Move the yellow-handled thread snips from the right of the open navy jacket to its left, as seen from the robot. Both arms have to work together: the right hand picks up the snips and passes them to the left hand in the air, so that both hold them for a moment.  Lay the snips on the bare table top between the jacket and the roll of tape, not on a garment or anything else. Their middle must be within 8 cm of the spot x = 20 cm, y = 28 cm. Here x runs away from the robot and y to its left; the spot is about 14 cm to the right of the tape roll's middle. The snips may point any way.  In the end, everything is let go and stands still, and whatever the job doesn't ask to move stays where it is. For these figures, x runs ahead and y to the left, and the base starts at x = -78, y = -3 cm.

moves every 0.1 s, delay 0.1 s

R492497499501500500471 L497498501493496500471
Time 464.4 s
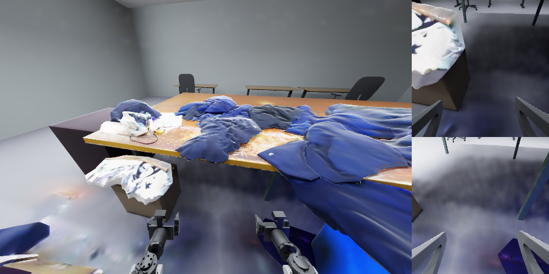C530 R578658327499538593600499501090e574647169 L458657327500535594600502499089e463647169 E500531

R483494498501500500471 L493495502487493500471
R478491498501500500483 L493485506486492499483
R480489498 L494477509489493498500
R485488498e502499499 L494475507487493497496e495513535
R486486498e506500499 L493474503486493498500e379500545
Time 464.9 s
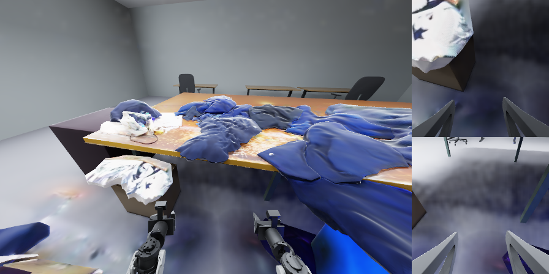C530 R570653327499536593600499501060e571647168 L455655327490555583599501511059e466651177 E500531

R492492498 L496479504491498500500e376495535
R496490499501500500500 L492474502489498501500e370489546
R494487499 L492468500485497500500e371484558
R494482499 L493459500486498501493e391474554
R496477500e505481501 L492449502488499502493e409464548
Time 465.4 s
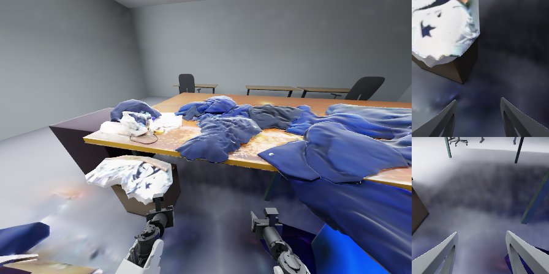C530 R566648326499535594600499502060e573646168 L454649329488562577598497518053e445651186 E500531

R498471500500501500493e507472501 L492446501492502502494e429456539
R498479500500500500493 L494458501492501503500e453457526
R499476500 L494461503494501503500e472460517
R498471499499500500496 L496462504499501501500
R498478499 L499473503498500500500
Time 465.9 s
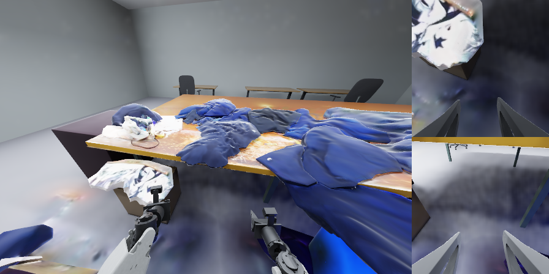C530 R566648327500535594600499501051e575647169 L451643330487568572598500518046e425648198 E500531

R498474499 L499474502
R499471499 L498468504
R499464498 L498461504
R500461499e506468501 L497460505501501500500
R500474499e507467499 L497470504499500500500
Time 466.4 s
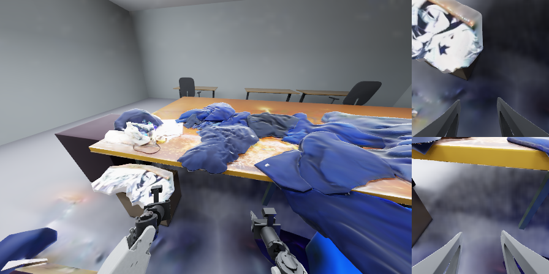C530 R565648326500535594600499501048e575647169 L451644331487569571598499518046e424648199 E500531

R499475500499499500500 L498470504
R501471499498498500500 L498467504
R501464499497497501500 L498460505
R502459500498497500500 L497459506501501500500
R503472501 L497470504499500501500
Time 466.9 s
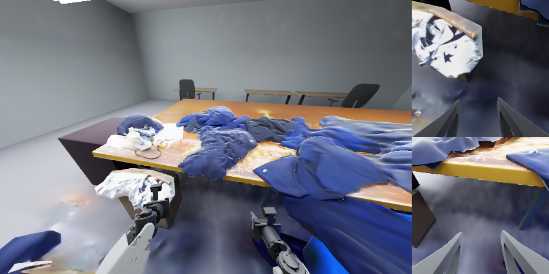C530 R565648326497537593600499503048e578647169 L450644333487569571598499518046e423648200 E500531

R502473500499498500500 L498471504
R502468499496495500500 L497468505
R504460500494493500500 L497462506
R506452504494490499500 L497461506
R506452506493488499500 L496463506500501500500
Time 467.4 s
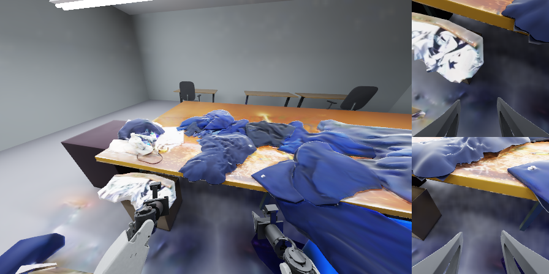C530 R566646326489543590599500512048e584648172 L448644335487569571598499519046e422648202 E500531

R505468504496492498500 L498474504498500501500
R507472505496492498500 L497474505
R505474503492489499500 L497471505
R512473506491487497500e557460526 L498466506
R519469512494487496500e565456530 L497466507
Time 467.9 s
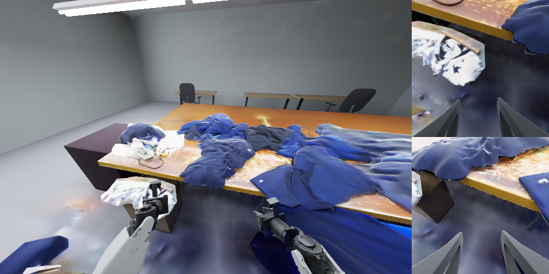C530 R568646328474553581595501530048e600648181 L447645337486570570598500519046e421648204 E500531

R521475511493484496500e570449531 L497468507
R528480512492484495500e573442533 L497470506499501500500
R533480515492483494500e577435536 L497471506498501499500
R536481517491482494500e580427540 L496472507
R541483520491480493500e582418543 L496472508497500500500
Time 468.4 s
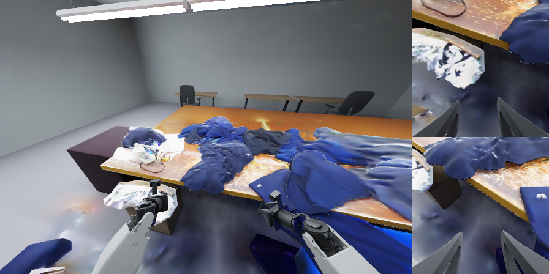C530 R575648332461561569587500549048e625640193 L445646340487571569598500519046e420647207 E500531

R546486522491479492500e582411547 L496472507497501500500
R548490522491477492500e579405549 L497474507495501500500
R549494522491476491500e573403552 L495476507497501499500
R543499518493481492500e555416541 L497482505496500500500
R546501518493481492500e548418543 L498485505495500500500
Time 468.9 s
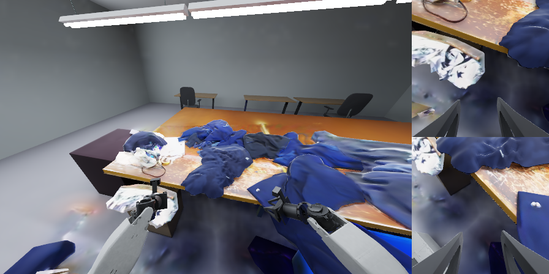C530 R584655337451569554574500567048e647627206 L443650343488574566598499519046e417646211 E500531

R546501518493480491500e539422544 L499486505494500500500
R545499518494480490500e529431543 L497485507494500499500
R543494520495481490500e518441541 L497485507494500500500
R539492520497482491500e510450538 L497487507494500500500
R534493518497482492500e503458537 L498488506494500500500
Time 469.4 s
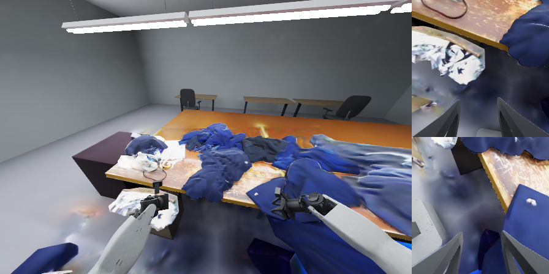C530 R598668343447578533552500585048e659613222 L443660345489579560598500519046e416646214 E500531

R532494517497482492500e498463536 L498488506494500499500
R532493518497482492500e494467535 L498488506493500499500
R522492515499488495500e494479525 L498489504495500500500
R518493514500489496500e492482522 L497489504496500500500
R511495509499490497500e491482520 L498490504496500499500e497476507
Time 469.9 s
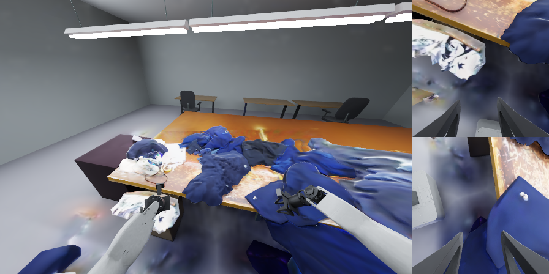C530 R611679349450585517529498596048e658611235 L442671347490584552598500519046e416646217 E500531

R510498506498491496500 L500494504496501499500
R508495506499495497500 L498493503497500500500
R505494507500495498500 L498493503498500500500
R504495504500495499500 L499494502497500500500
R505498503500495499500 L501495502497501499500
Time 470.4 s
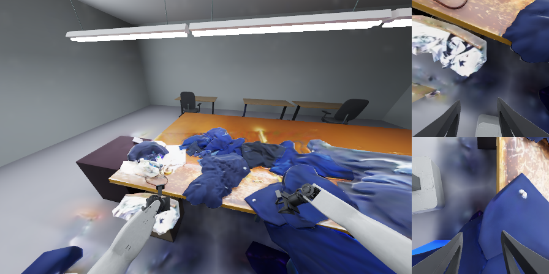C530 R615685351453588509517499599048e656613241 L441676348490587548598501519046e415645220 E500531

R506498502499495498500 L500495502497501499500
R506498503499494498500 L499494503
R505499505500495498500 L498496503498500500500
R502500503 L499497501e500491503
R498499500 L500495501
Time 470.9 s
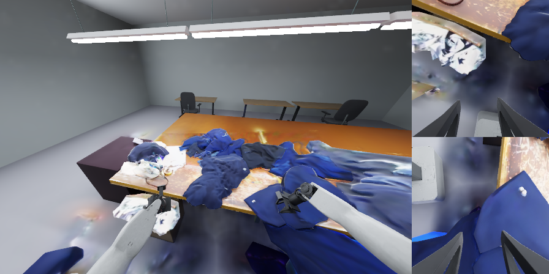C530 R619689352455589505509499600048e654614245 L441680348491589545598500519046e415645221 E500531

R498498499 L501494501
L501496501
L501497501
L501498501
L501498500
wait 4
B505500499
B510500499
B515500500
